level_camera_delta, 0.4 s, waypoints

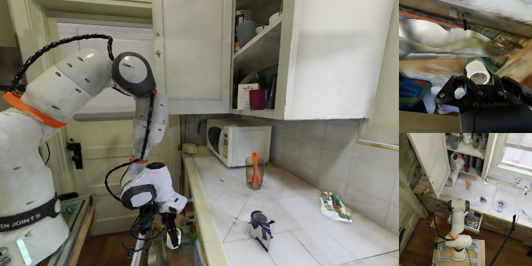R -112 549 533, 16 99 6, -36 0 93, 57. Camera 384, 0 18 98, 100 1 0

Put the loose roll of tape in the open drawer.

R500500500500500500522
